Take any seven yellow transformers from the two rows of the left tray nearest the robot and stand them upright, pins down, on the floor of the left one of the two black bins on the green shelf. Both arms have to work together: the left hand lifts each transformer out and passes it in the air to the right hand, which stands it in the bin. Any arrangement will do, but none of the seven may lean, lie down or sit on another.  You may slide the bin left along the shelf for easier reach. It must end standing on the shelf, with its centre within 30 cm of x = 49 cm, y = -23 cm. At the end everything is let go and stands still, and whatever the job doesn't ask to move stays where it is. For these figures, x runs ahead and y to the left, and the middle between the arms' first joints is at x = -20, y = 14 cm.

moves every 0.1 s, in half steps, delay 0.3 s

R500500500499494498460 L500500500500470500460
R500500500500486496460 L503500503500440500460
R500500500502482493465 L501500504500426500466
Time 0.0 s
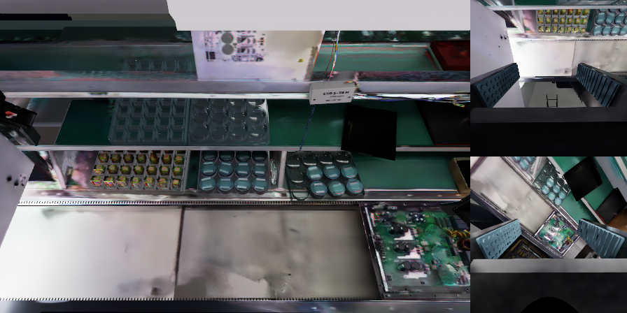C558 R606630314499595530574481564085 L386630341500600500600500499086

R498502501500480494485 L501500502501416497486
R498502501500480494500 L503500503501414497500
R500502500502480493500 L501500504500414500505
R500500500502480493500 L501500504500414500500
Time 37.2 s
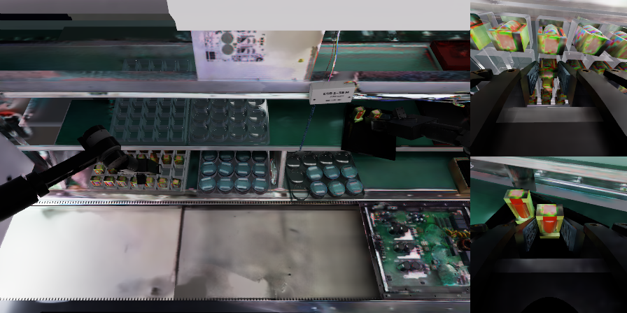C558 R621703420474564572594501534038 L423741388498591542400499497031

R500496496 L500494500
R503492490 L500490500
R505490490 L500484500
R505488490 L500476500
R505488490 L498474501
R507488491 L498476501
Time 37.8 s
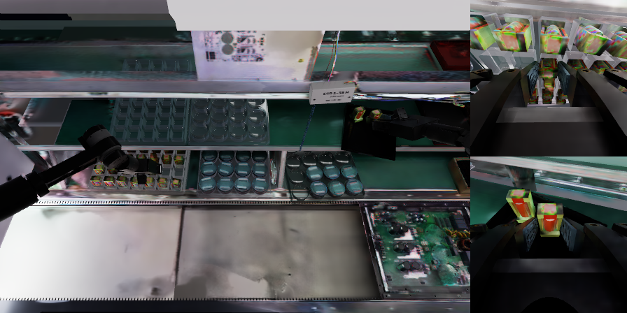C558 R621702419474564572594501534038 L424740388498591542400499497031

R504494494 L500486500
R502494495 L500488500
R502492493 L500484500
R502492493 L501484502
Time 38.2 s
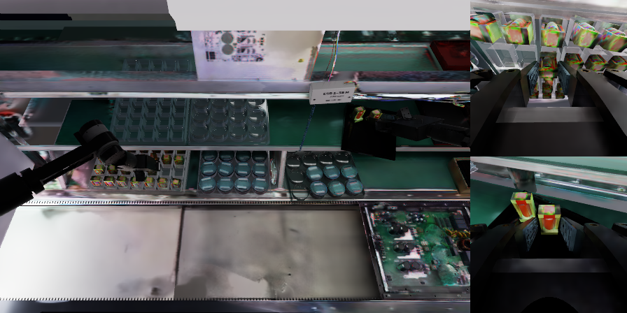C558 R622700417474564572594501534038 L423735388498591542400499497031

R505490490 L499482498
R506486487 L499476496
R507484484 L500476494
R507484484 L501478491
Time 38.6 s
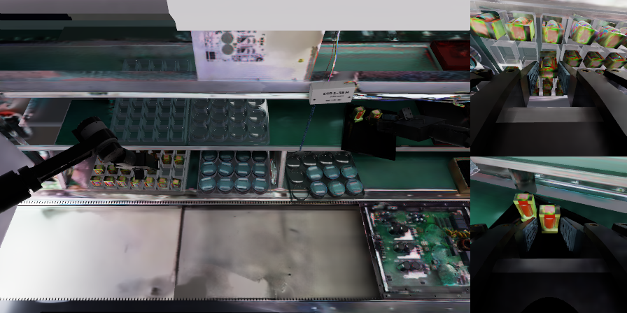C558 R622698415474564572594501534038 L424732388498591542400499497031

R507482484 L499480487
R507482484 L498482484
R503490492 L498490490
hold
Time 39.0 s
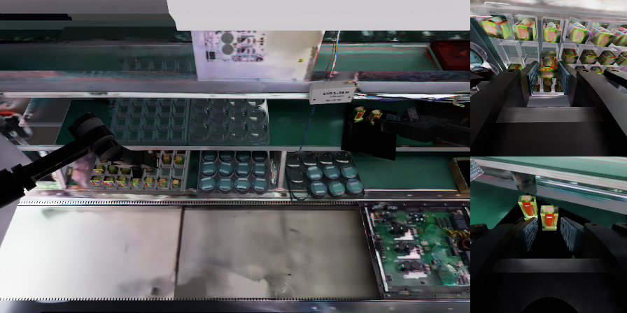C558 R623695412474564572594501534038 L424727386498591542400499498031

hold
hold
R455498494499488498500
R333492472500456494500
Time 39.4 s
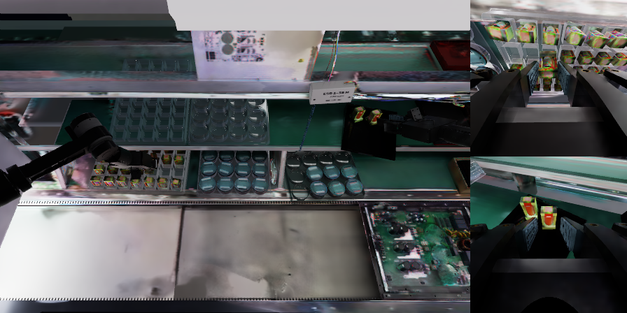C558 R624693410474564572594501533038 L423725385498591542400499497031

R200482427501418487500
R300484444502444493500
R278476402505432490500
R175466302513386478500
R288474357508426488500
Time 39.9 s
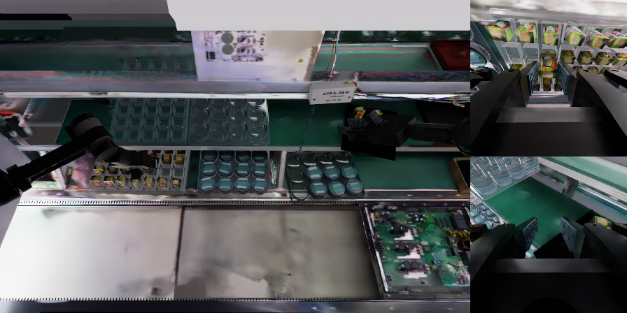C558 R585691402453566558575496566038 L423725384498591542400499497031

R341478345510430487500
R307478262519396482500
R346482262518404485500
R430492358511444489500
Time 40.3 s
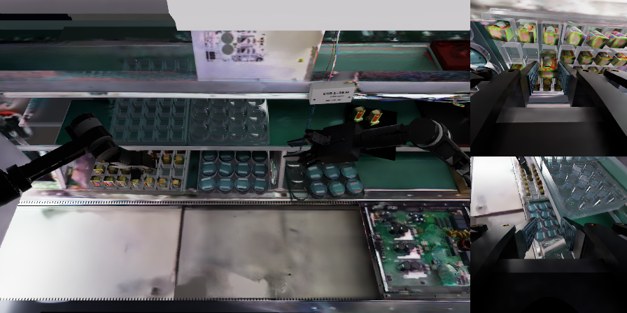C558 R536686370434570527522484596038 L423725384498591542400499497031

R477496447503480497500
R497498493
hold
hold
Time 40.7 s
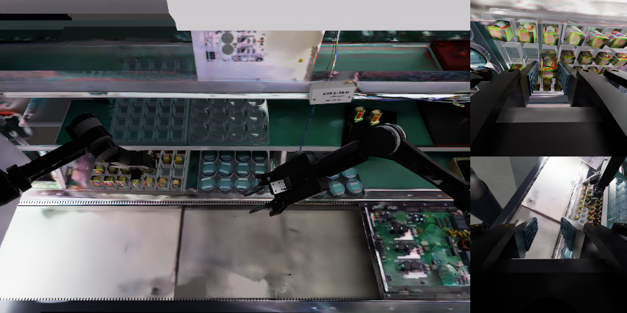C558 R510683332434575497467475591038 L423725384498591542400499497031

hold
L531484497502510499500
L611442481507536497500
L697394450515566499500
L753362400522590502500
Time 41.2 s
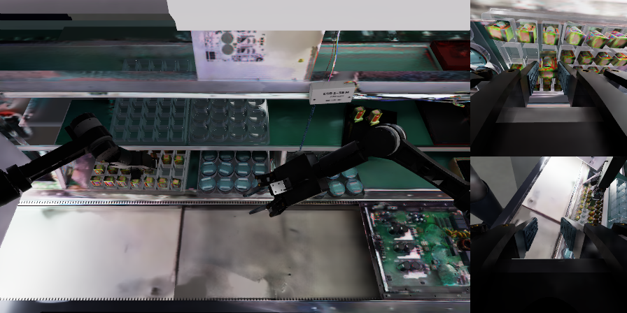C558 R510682331434575497467474591038 L424725384499591542400499499031

L759358348528602506500
L725376312530604510500
L672408303527594513500
L614442329524574512500
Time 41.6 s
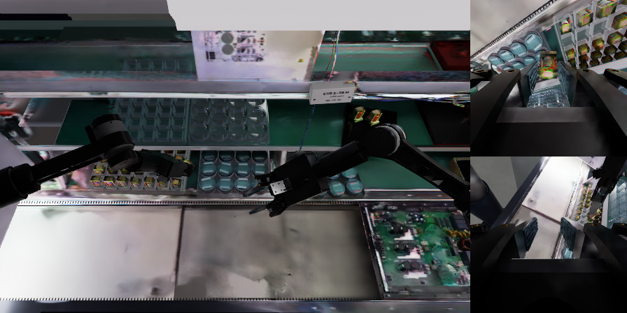C558 R510682331434575497467474591039 L468701368523585547414494551031

L558472390516544509500
L518490459506516504500
L504498494
hold
